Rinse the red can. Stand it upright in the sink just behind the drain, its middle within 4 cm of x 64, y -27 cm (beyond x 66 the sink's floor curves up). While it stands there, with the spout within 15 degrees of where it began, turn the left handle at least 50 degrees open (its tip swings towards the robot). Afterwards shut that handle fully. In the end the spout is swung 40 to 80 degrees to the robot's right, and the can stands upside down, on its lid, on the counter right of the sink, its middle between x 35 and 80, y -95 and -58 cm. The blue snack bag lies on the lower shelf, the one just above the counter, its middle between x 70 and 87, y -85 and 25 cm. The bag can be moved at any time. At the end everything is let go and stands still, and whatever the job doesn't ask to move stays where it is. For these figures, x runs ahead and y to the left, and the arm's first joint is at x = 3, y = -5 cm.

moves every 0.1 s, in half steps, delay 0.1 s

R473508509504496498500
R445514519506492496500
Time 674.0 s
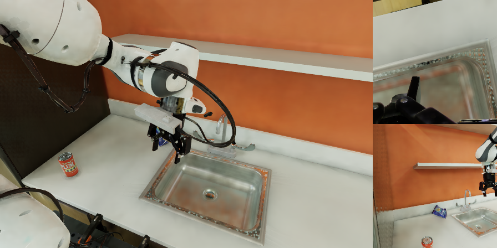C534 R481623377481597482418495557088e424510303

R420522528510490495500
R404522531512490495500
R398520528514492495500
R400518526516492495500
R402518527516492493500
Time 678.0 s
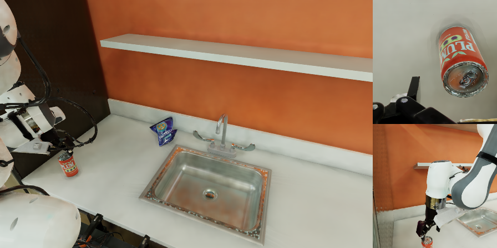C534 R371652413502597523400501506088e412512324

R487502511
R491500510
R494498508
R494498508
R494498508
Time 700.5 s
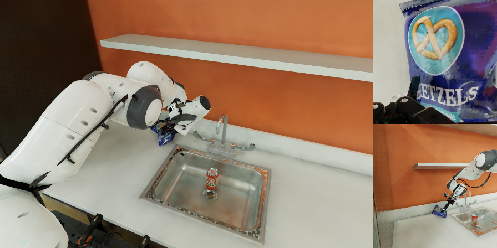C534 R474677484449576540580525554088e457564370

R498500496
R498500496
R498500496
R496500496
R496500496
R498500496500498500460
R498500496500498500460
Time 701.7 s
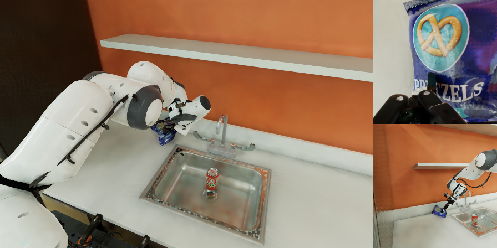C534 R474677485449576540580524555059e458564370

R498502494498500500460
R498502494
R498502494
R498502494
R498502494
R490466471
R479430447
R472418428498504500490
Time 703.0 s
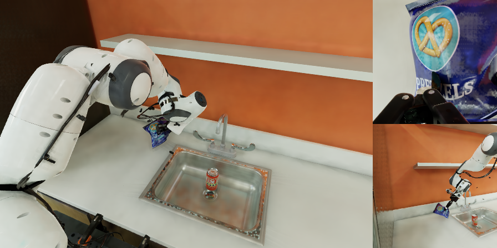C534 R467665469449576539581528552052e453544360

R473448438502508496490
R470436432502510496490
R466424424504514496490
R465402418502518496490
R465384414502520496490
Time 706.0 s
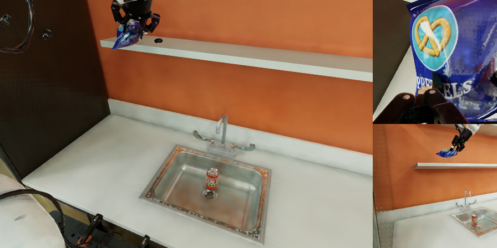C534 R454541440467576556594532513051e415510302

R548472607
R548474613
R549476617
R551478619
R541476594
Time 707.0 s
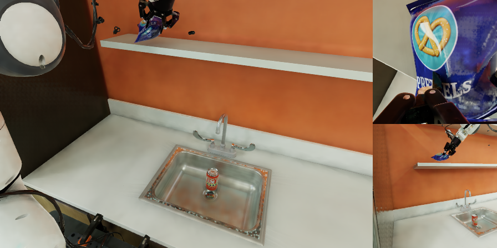C534 R468542469465575556593533513051e433515328

R525500557
R519504545
R516502539
R514496535502502498490
R512488531
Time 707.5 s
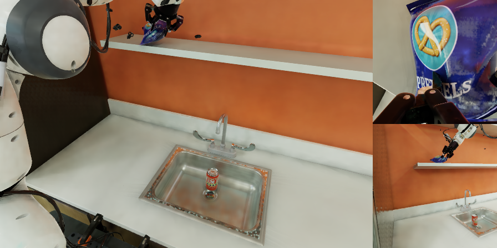C534 R470547476464576555593535513050e438518335

R511490527
R511496525
R511502525
R511508525
R511508525
R511506525
R511506525
R511506525
R511506525
R511506525
R509506521
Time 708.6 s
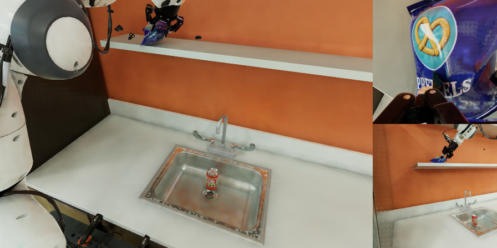C534 R471547477465575556593534513050e438518336

R509504517
R507504510
R506504508
R506504506
R506504506
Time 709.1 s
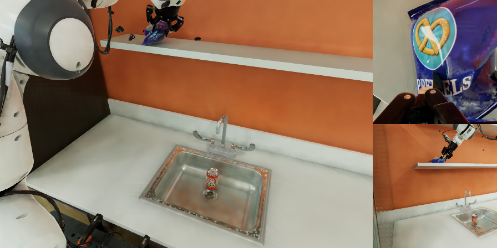C534 R471547478465575557593534513050e438519336

R506504504
R506504504
R504504504
R504504502
R504504502
R504504502
R504504502
R504504502
R504504502
R504504502
R504504500
R504504500
R502504500
R502504500
R502504500498500498538
R502504500498500498538
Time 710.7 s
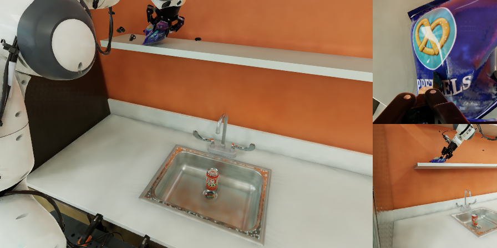C534 R471547479465575557593534513050e439519337

R502504500498500498538
R500498500500500498530
R498484498502500498522
R496476496502500498512
R496478494
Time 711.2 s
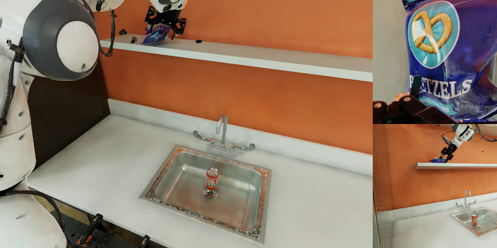C534 R472550480466576556594533512086e439520338

R496484492
R496490492
R498498494
R498502494
R498506494
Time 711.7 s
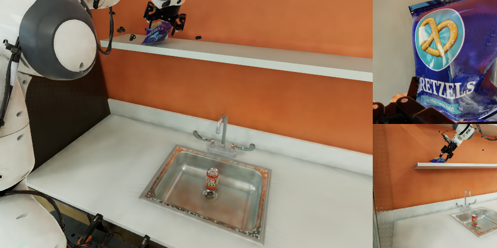C534 R472547479467575557594532513088e439519337

R498506496
R498506496
R518476473
R539448452
R550416429
R553392417
R525418411500494498500
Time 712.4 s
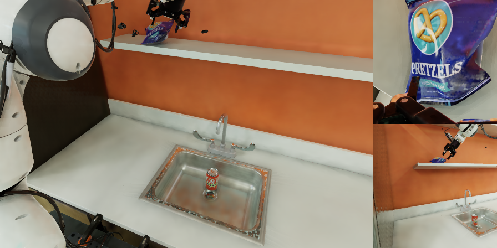C534 R478540471467577555594532512088e438518334

R497452412498490496500
R478484421498486494500
R469508418498484492500
R465522412497484490500
R464528402495482490500
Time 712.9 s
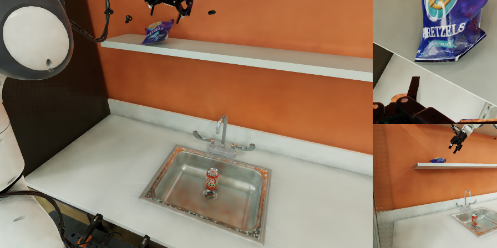C534 R477533457467579552594529515088e435515327

R470522422496486492500
R470528422497486490500
R470534420497484488500
R471540418497482486500
R470552420495478484500
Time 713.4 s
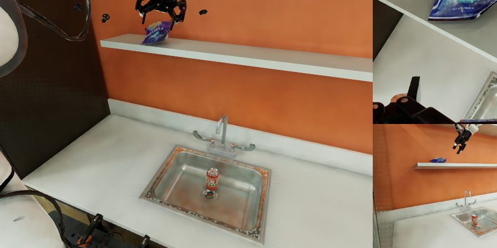C534 R472538444468583546594525522088e428511317

R472564422493476482500
R478562437493476484500
R481572451493474482500
R482582465493472480500
R483584475493472480500
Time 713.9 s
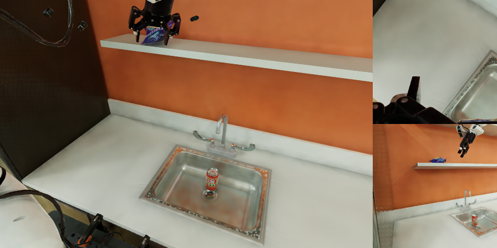C534 R468550430471589535593517534088e422510309

R487588487495472478500
R492592496495472478500
R496594500495472476500
R498568504499478482500
R498568506499478482500
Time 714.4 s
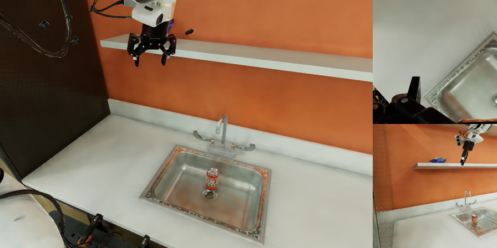C534 R467566427476594524588511545088e420510308

R500572506497476480500
R500586506495472478500
R499566510499478482500
R499570514499476482500
R503576516497474480500
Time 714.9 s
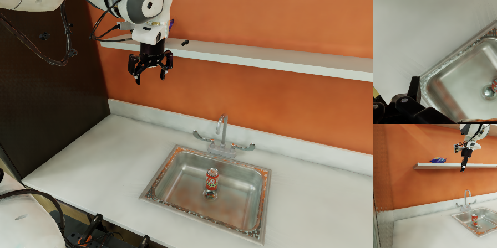C534 R466580425483597516583505555088e420510309

R505588516495470478500
R503568518497476484500
R503572522497476484500
R507574524497474484500
R507586524495470480500
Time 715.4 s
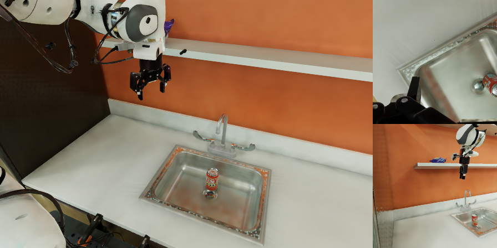C534 R467594425492599509576500565088e421510312

R505566524497476486500
R504570528497476486491
R506574530495472484491
R508586533495470482493
R504566530497476486500
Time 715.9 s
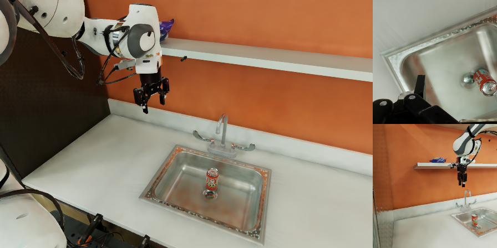C534 R468609427503600501565497576079e424511318

R504570532497474486493
R508574537495474484493
R508584539493470482495
R502568536497478488500
R502572538497478488494
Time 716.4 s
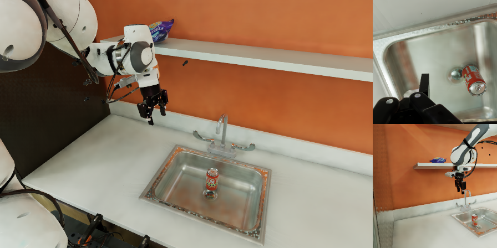C534 R470621429513599496554496584071e427513324

R506576540497478486494
R508586542495474484494
R502568538497482488500
R503572544497482488494
R511572551497480486494
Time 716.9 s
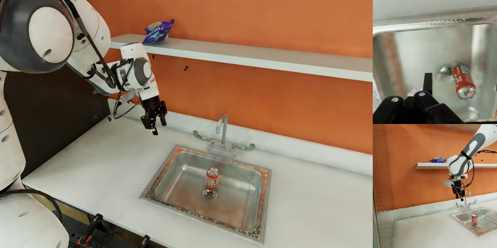C534 R472636431524597492541497591066e432517334

R515574557495478486494
R524576567495478488500
R534576578495478488500
R538566578497482490500
R545556587498486492500
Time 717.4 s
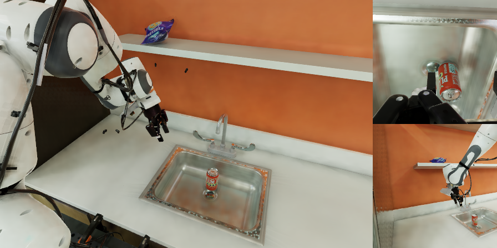C534 R476649438535593490528500596060e436523345

R553548593500488492500
R555540593500488494500
R559534595500488494500
R563528598498488496500
R567524598496488496500
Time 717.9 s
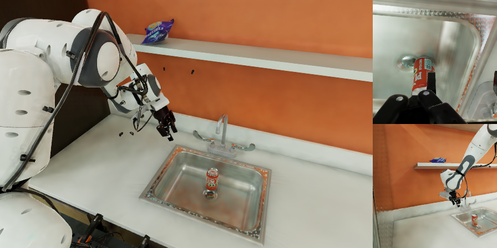C534 R485654448539592492524498597060e440531354

R550520577496490498500
R556526565496492498500
R565530554496492500500
R571532548494492498500
R570534536496492500500
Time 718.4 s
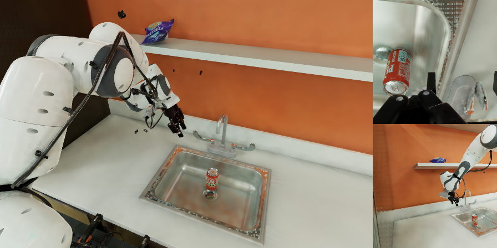C534 R498658459542591492522498598060e445541362

R561534525496494502500
R549530517498494502500
R539526514498494502500
R531522514500494502500
R525518515500494502500
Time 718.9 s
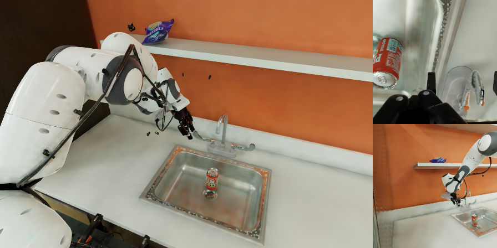C534 R507662459542590490522500598060e448546365

R523516515500494504500
R521516517502492504500
R521518515502492504500
R521518515502494504500
R515518517502494504500
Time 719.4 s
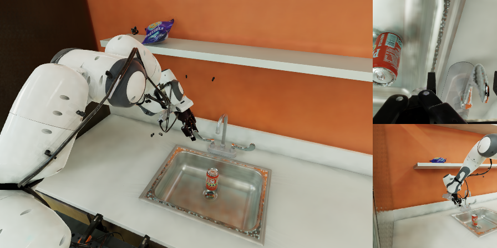C534 R511663458542590490522501598060e449547365

R509516521502492504500
R505514520502492504500
R503512520502492504500
R503510520504492504500
R503510520504494504500
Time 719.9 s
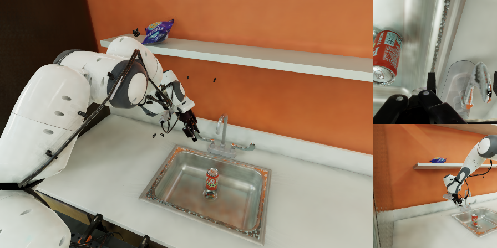C534 R512664458542590490521501598060e450548365

R501510516502494502500
R501508512
R498506508
R498502504
hold
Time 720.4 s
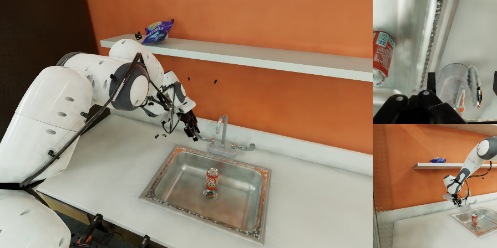C534 R512665461542590492518501598060e451550366

R496498500
R496498500
R496498498
R496500498
R496500498
R496500498
R498500496
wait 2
R500498496500502502460
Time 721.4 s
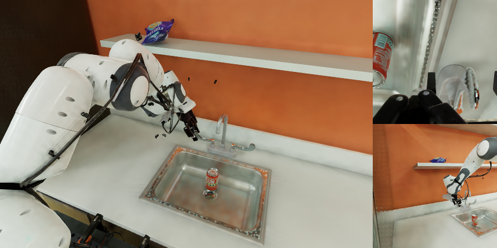C534 R512665461542590492518500598060e451550366

R500498496500502500460
R500498496500500500460
R500498498500500500460
R498498498500500500462
R498498498500500500472
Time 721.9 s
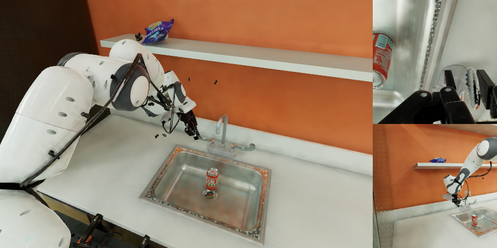C534 R512665461541591492519500598023e451550366

R498498498500500500482
R498498498500500500491
R498498498500500500494
R498498498500500500494
R498498498500500500494
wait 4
R498498492500484500494
R499498486500470500494
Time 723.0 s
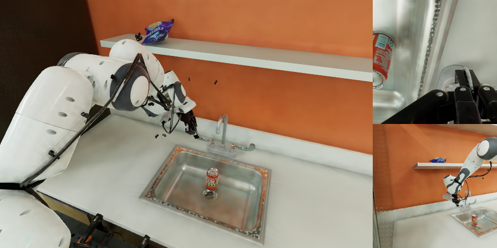C534 R512665461541591492518500598006e451550366

R499498478500458500494
R500498472500450498494
R502498468500446498494
R504498466500444496494
R506498466500444496494
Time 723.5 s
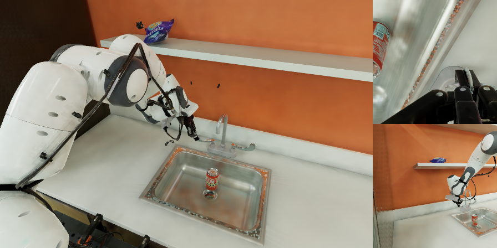C534 R512665457541591502494500600006e452544361

R508498466500444496494
R512498467500444498494
R514498467500446498494
R516498469500446498494
R518498471500446496494
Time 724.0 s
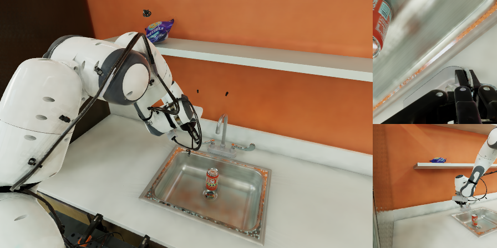C534 R513665450538591516462500592006e455538354

R520498473500450496494
R519498477500456496494
R517498481500462496494
R517498485500466498494
R517498487500468498494
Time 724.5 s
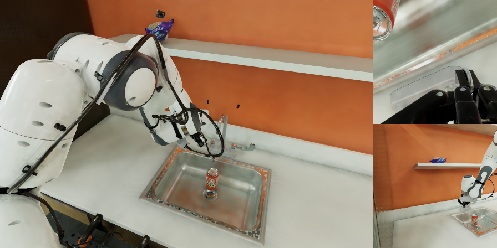C534 R516665446532591526437499578006e460537348

R517498487500468498494
R515498489500472498494
R510498495500482498494
R506498498500490498494
R504498500
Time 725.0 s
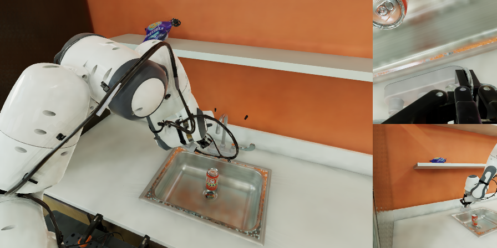C534 R518665443528591531425500567006e465537344

hold
hold
hold
hold
hold
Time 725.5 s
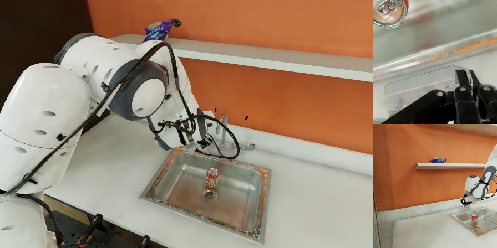C534 R518665443527591531425500566006e465537343

hold
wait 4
R493498510500516500494
R487498517500532500494
R480498527500546500494
R478498531498554498494
